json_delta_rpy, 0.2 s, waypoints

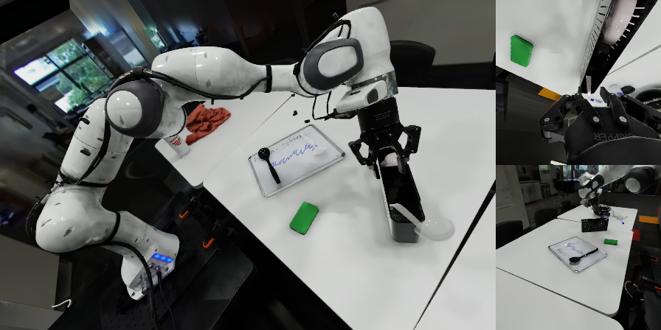R 562 -501 174, -36 -32 -88, 66 -75 0, 48. Camera 217 -627 620, 29 72 -63, 65 -63 -42

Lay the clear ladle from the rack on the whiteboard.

{"arm": {"position": {"x": -26.5, "y": -46.4, "z": 10.2}, "rotation": {"roll": -1.1, "pitch": 1.7, "yaw": -1.9}}}
